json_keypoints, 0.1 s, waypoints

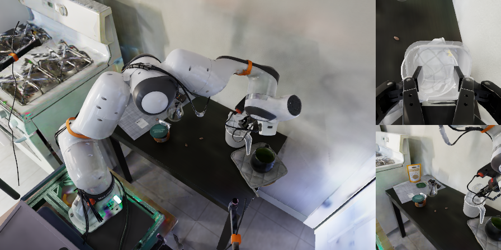R 604 -293 186, 26 53 -80, 96 -16 21, 51. Camera -161 -544 1080, 51 38 -78, 60 -80 0
{"arm": {"points": [572.1, -357.4, 282.6, 569.4, -287.9, 178.5, 638.1, -298.9, 193.7]}}

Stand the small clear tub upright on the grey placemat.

{"arm": {"points": [573.2, -356.8, 281.8, 561.3, -286.5, 175.4, 647.9, -299.8, 194.7]}}
